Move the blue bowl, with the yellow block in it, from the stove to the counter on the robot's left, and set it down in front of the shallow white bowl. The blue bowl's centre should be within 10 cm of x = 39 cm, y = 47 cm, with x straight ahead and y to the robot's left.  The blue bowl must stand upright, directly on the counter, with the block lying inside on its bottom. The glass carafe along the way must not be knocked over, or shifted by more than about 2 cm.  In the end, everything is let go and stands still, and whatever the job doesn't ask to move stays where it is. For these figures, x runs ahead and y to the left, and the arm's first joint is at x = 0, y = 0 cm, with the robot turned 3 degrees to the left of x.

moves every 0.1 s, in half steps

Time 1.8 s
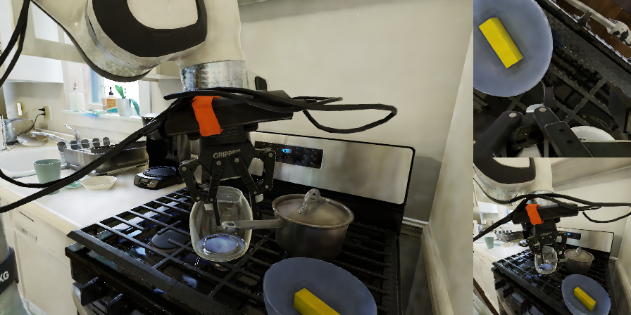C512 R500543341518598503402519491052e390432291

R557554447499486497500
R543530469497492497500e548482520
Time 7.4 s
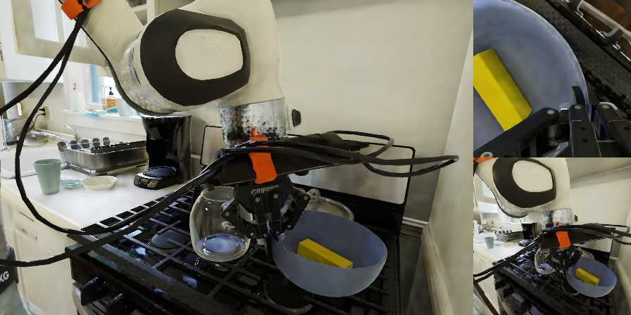C512 R513553337520598502403520487006e408427298

hold
hold
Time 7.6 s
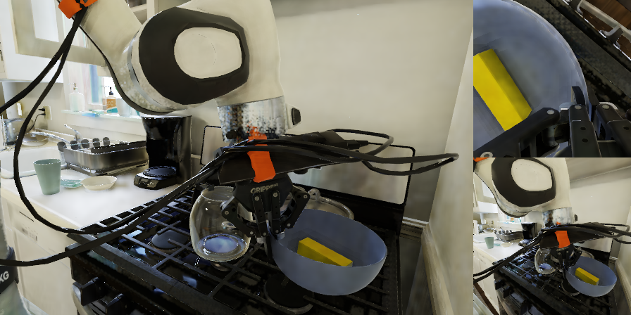C512 R512552338520598503403520487006e408427298

R498504499
hold
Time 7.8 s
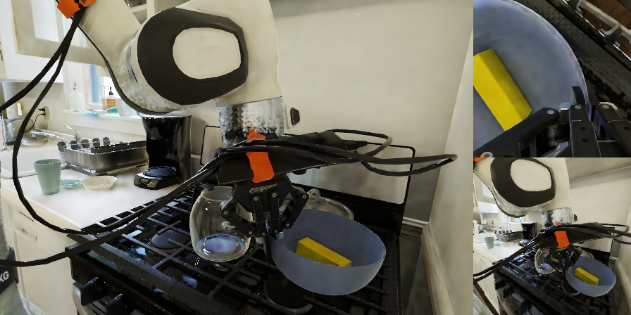C512 R512552338520598503403520487006e408427298

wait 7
R501490503
R500478504
R494444508
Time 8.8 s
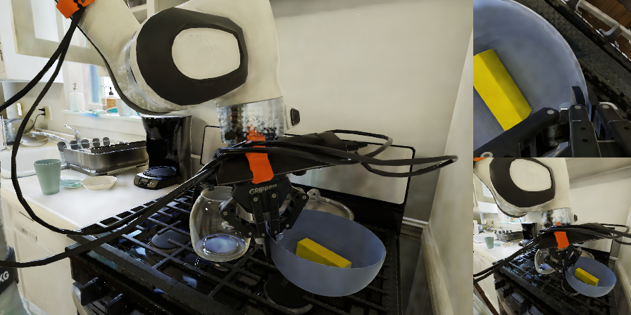C512 R512552338519598503403520487006e407427297

R488412512
R467376529
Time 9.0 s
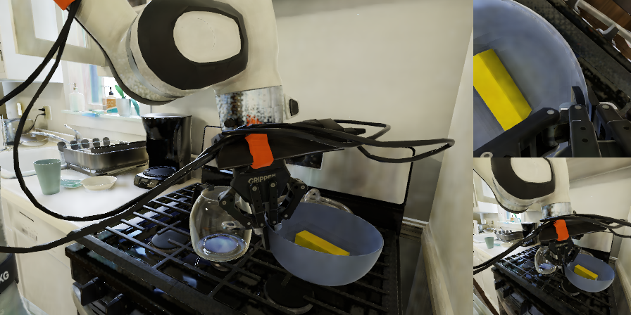C512 R511547339519598502403519486006e403428294

R449352545
R416366574
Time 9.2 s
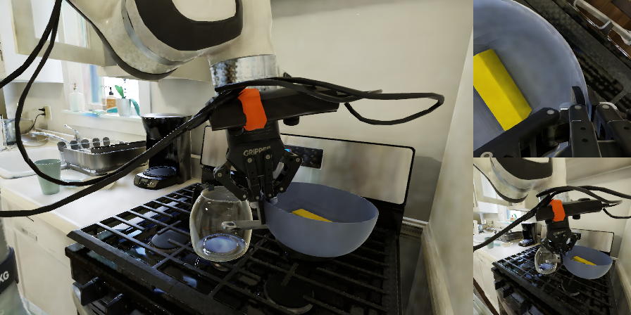C512 R508537342520598501403520486006e397431290

R390388597504504500495
R369430614506504501495
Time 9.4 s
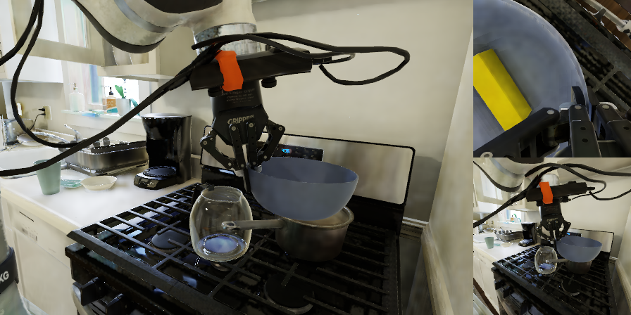C512 R502529349521598501403521486006e391434285

R358466624505504502495
R352492628505504504495
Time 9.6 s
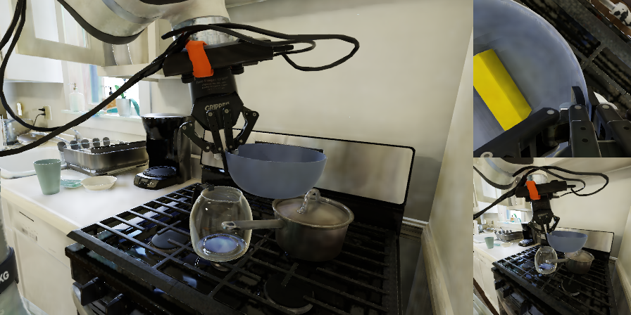C512 R492526358522598502403522487006e387437283

R351500630502504505495
R352502628502504505495
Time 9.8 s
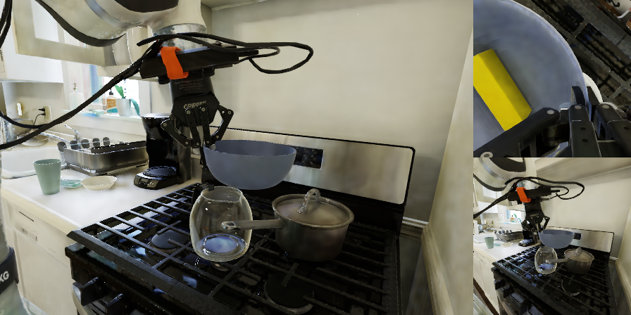C512 R482526368522598502403522487006e387438281

R354500627
R355500625
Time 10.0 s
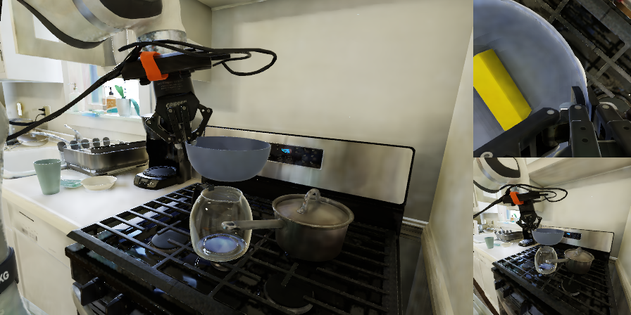C512 R472526378522598503403522487006e388438281

R356500624
R358500624498504505495
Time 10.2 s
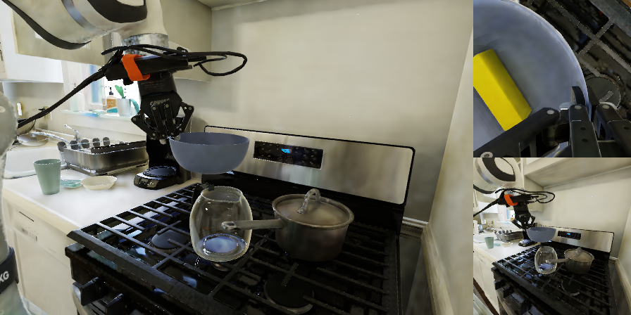C512 R462526387522597504403522488006e390437281

R360502625498504505495
R364502631495504506495
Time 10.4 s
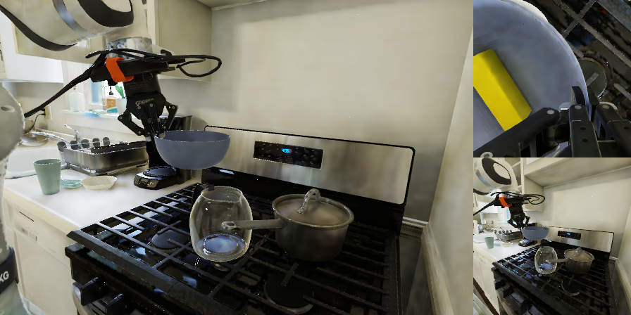C512 R451526395522597504403523488006e393435284

R365502638495504506495
R363506642495504506495
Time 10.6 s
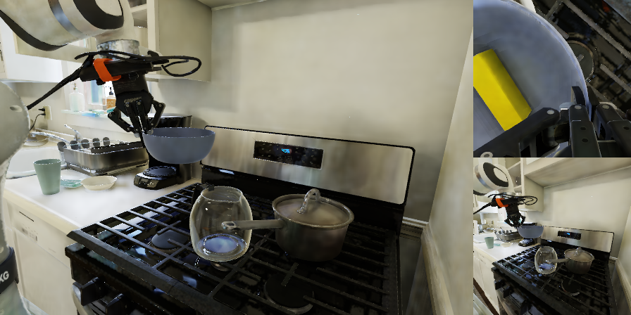C512 R442525403523597504403523488006e396432289

R360510645497504507495
R356520643497504507495
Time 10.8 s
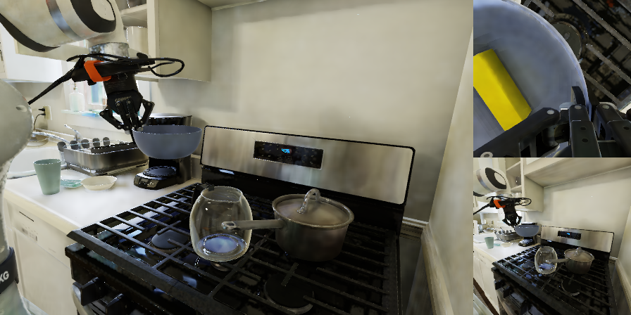C512 R433525413523597505404524489006e398428296

R352526642494504508495
R348536637494504508495
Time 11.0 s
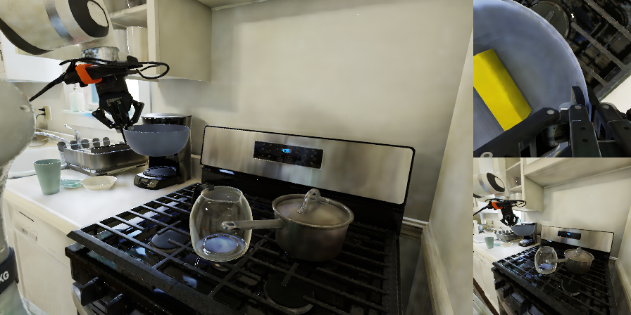C512 R423526422524597505404524489006e399425305

R344542636494504508495
R342550630493504510495
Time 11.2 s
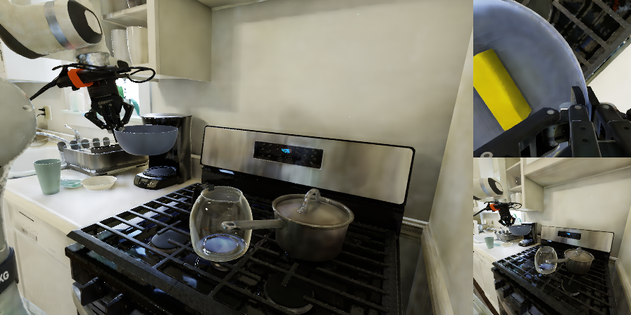C512 R413528431523597505403524489006e400423315

R341556628494504508495
R344564622494504508495
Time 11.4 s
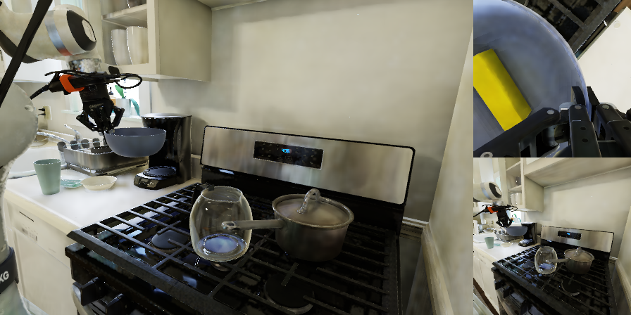C512 R402532439522597504403522489006e401423325

R345568619495504506495
R361568604494504504495
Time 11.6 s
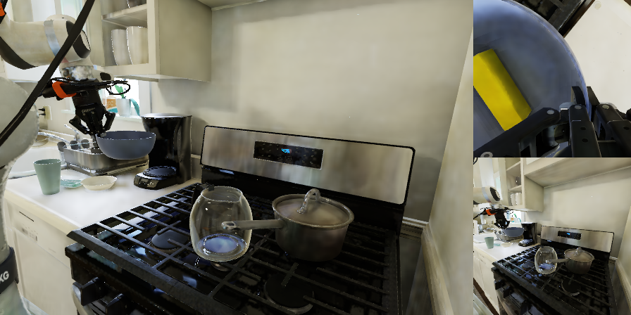C512 R392536446521598504403522490006e402424336

R375564591494504504495
R405550569494502504495
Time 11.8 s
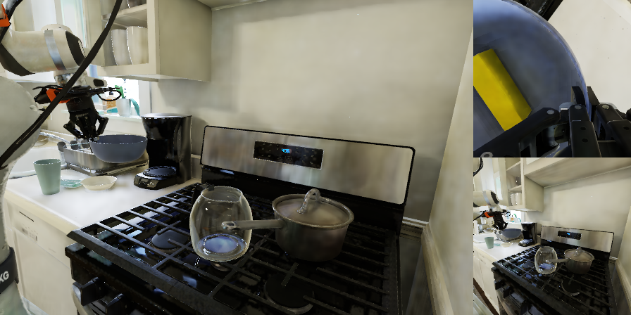C512 R383540452521598504403521490006e403425345

R431538550494502504495
R457522531
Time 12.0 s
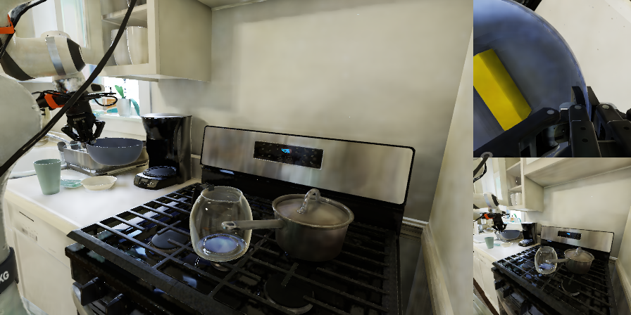C512 R379543456520598504403520490006e403427351

R473510516
R481504507
